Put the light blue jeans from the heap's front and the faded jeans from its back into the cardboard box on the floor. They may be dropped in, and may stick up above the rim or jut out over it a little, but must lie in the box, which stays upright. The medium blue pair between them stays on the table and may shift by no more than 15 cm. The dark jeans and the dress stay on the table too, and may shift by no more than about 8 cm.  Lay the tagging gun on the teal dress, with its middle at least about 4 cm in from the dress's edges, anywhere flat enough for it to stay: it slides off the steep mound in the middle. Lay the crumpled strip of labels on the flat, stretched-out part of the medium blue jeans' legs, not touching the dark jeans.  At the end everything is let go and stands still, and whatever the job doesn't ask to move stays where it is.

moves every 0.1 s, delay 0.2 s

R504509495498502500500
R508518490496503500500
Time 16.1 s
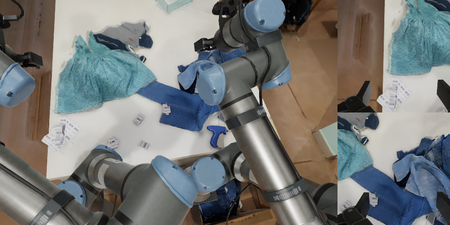C563 R552643383489586549598501521087 L405646354490588546598501521088

R517536479493506500500
R523546473491508500500
R529559466488511500500
R530562464487512500500
R532566461486512501495
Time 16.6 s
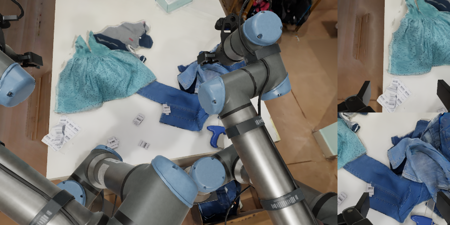C563 R561662372494592538600503509087 L405646354490588546598501521088

R531565461487512501495
R532566461486512501494
R531566462487512500500
R532566461486512500500
R531566462487512500500
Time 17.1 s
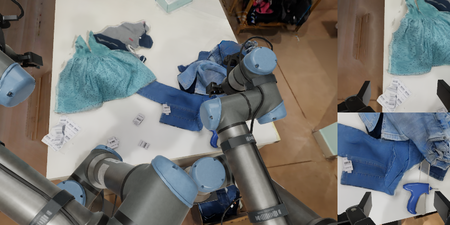C563 R574689357498598520600504491081 L405646354490588546598501521088

R528558466488511500500
R524552470489509500500
R517536479492506500500
R512526485494504500500
R505511493498502500500
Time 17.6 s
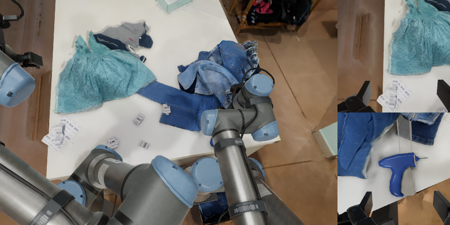C563 R586715342500600502597500475081 L405646354490588546598501521088

R502505497
hold
hold
hold
hold
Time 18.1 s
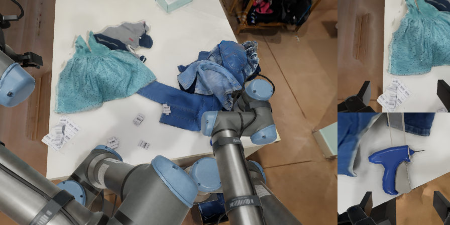C563 R588718340500600500596500474081 L405646354490588546598501521088

R499511501
R499521503
R498536505500502500500
R497543507
R497542505
R498535503
R499529501
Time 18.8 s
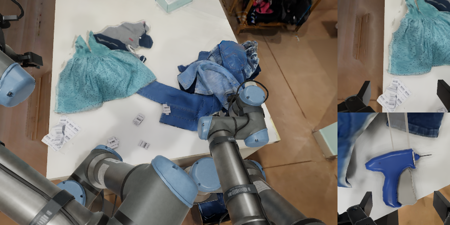C563 R587732342500600500596500472081 L405646354490588546598501521088

R499528500
R500525500
R500523500
R500514500499500500460
R500506499499500500460
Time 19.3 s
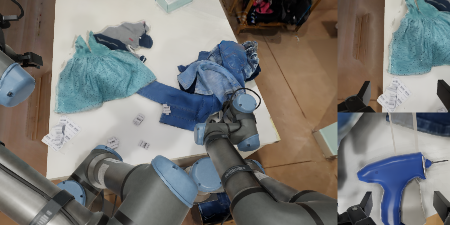C563 R587744343500600500596500472081 L405646354490588546598501521088

R500500500500500500460
R500499501500500500460
R500499501500500500460
R500500500500500500460
R500500500501500500460
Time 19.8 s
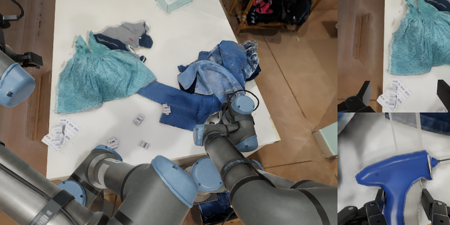C563 R586746343500600499596500472052 L405646354490588546598501521088

hold
hold
hold
hold
hold
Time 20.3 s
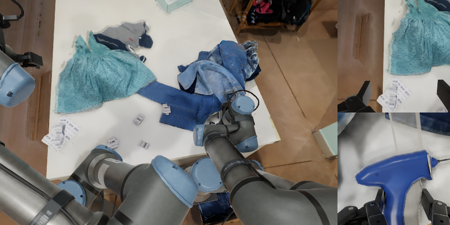C563 R586746343500600500596500472052 L405646354490588546598501521088

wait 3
R497497490
R494494479
R491486473
R491480474
R493462486
R495447497
R494433507
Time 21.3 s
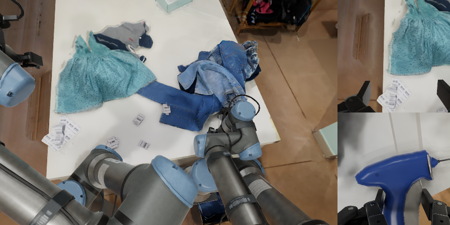C563 R583736333500600500596500472052 L405646354490588546598501521088

R491431509
R479439521500493500490
R468450532500485500490
R452470546500476500490
R445483552500472500490
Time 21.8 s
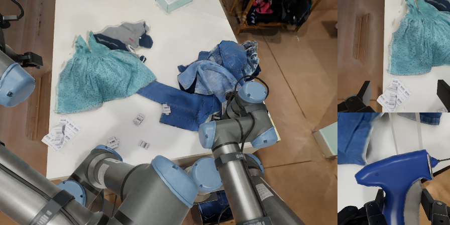C563 R577711340500600500598500479052 L405646354490588546598501521088

R439494557500470500490
R439494558500471500490
R439495558500471500490
R439495558500471500490
R439496558500471500490
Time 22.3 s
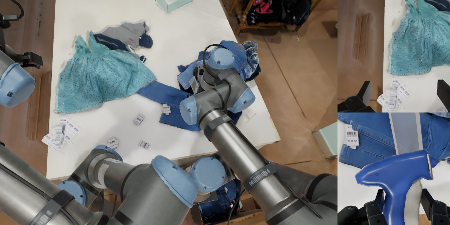C563 R550706364500600500597500523052 L405646354490588546598501521088

R438496558500471500490
R438495558500471500490
R438495558500470500490
R439495558500471500490
R439496558500471500490
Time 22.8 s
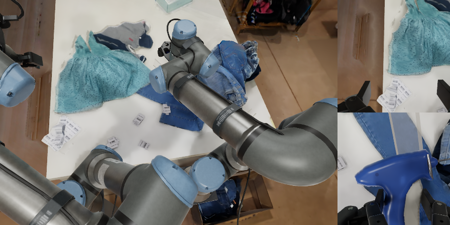C563 R523704390500600500577500564052 L405646354490588546598501521088

R439499558500471500490
R439502558500470500490
R443514552500477500490
R447523547500484500490
R453536539500493500490
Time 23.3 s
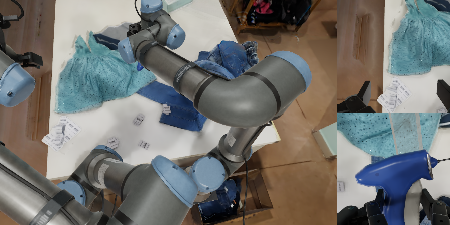C563 R495704416500600500541500591052 L405646354490588546598501521088

R456541536500497500490
R463545530
R466543528
R477534519
R485526512
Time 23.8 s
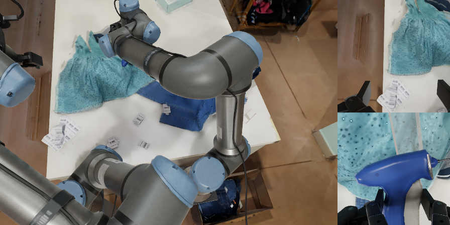C563 R477722432500600500536500593052 L405646354490588546598501521088

R494520504
R496519502
R499512500
R500506500
hold
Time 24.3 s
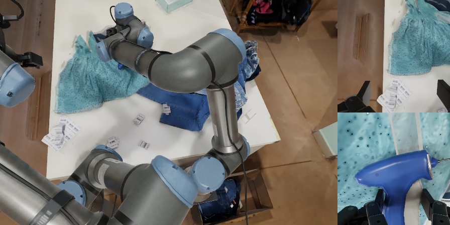C563 R473732435500600500536500593052 L405646354490588546598501521088

hold
R500502500500500500522
R500502500500500500522
R500502500500500500522
R500502500500500500515
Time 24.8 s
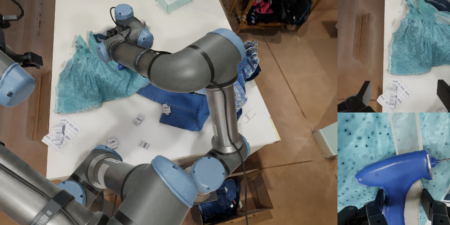C563 R473732435500600500536500593059 L405646354490588546598501521088

R500502500
R500502500
hold
hold
hold
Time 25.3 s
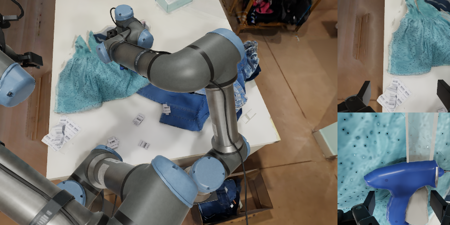C563 R473733435500600500536500593074 L405646354490588546598501521088

hold
R500488500
R500476500
R500454500
R500441500
R512435494
R523437487
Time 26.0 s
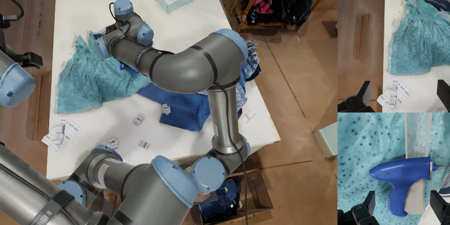C563 R473721434501600500536500593074 L405646354490588546598501521088

R544448476
R556458469
R566466464500500501505
R566466464500500501505
R566468464500500500507
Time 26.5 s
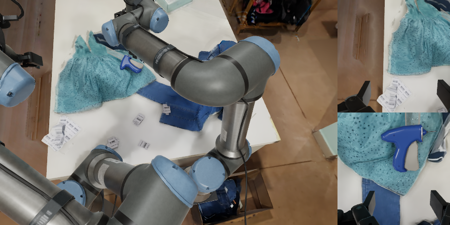C563 R492699424500600500536500593074 L405646354490588546598501521088

R566468463
R566468463500500500505
R567468463
R568472464500500501505
R569475465
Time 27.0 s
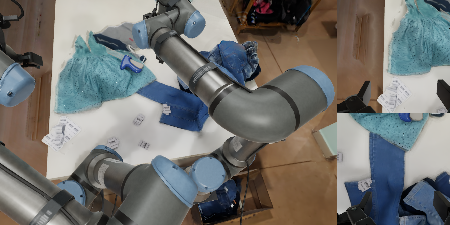C563 R522685407500600500536500593084 L405646354490588546598501521088

R571481466502503503500
R572484468504507505500
R575491469506512509500
R574494472507514511500
R575499473508515513500
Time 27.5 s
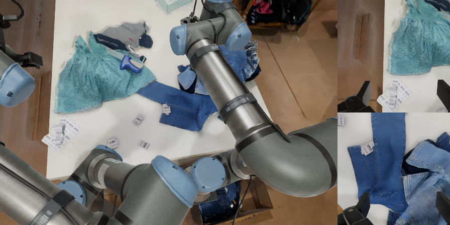C563 R554677393495600504543499590086 L405646354490588546598501521088

R575501474508514512500
R576507476508515512500
R576510477508515512500
R570524484506511509500
R563535490503506506500
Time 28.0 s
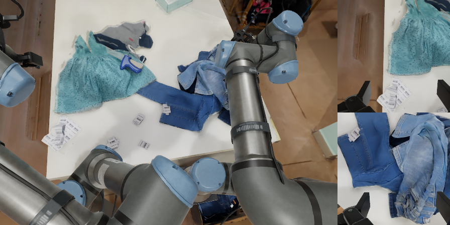C563 R589679381478596519563499578086 L405646354490588546598501521088

R551547498
R544548501
R530540502
R522529502
R510513501
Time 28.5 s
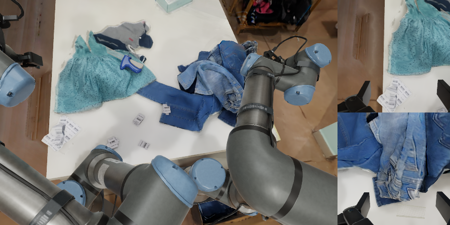C563 R613698380474594522567501574086 L405646354490588546598501521088

R504505500
hold
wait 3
R496511504
R493523508
R490533511
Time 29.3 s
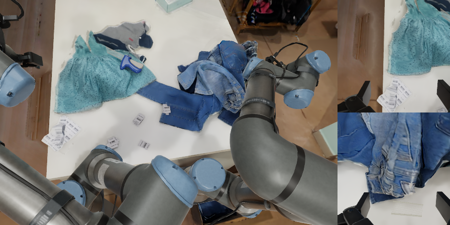C563 R614701380474594523567501574086 L405646354490588546598501521088

R491533510500501499500
R491532509
R492530508
R493527507
R493525506
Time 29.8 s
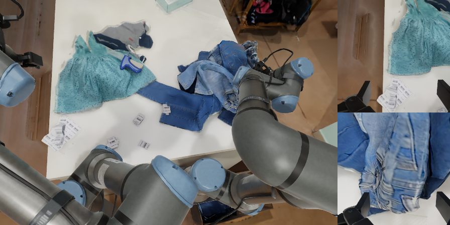C563 R610715384475594523568500574086 L405646354490588546598501521088

R496515504500500500460
R498507502500500500460
R500501501500500500460
R500501500500500500460
R500501500500500500460
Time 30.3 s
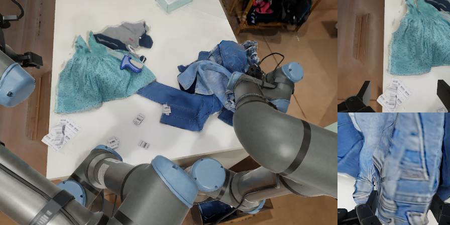C563 R608721386475594523568500574057 L405646354490588546598501521088

R500501500500500500460
R500500500500500500460
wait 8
R500487500
R500475500
R500457501
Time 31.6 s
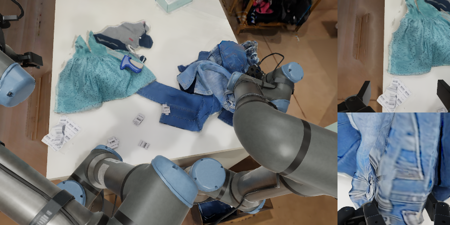C563 R608721386475594523568500574057 L405646354490588546598501521088

R500450501
R500439501
R500436500500500500460
R501431498501500500460
R502430495501500500460
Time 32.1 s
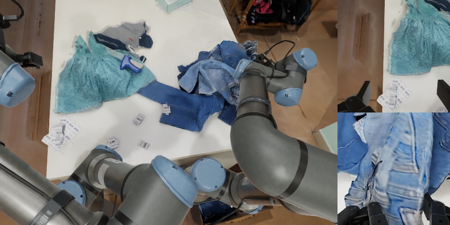C563 R608698385475594523568500574049 L405646354490588546598501521088

R506426490501500500460
R509423487
R519426480
R525430475
R543449468500504500490
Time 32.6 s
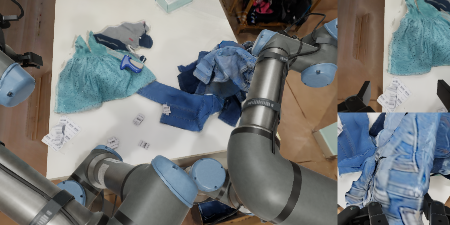C563 R611666381475594523568500574049 L405646354490588546598501521088

R555465465500509500490
R568484462500512500490
R570489462501512500490
R571495460500512500490
R570495458500512500490
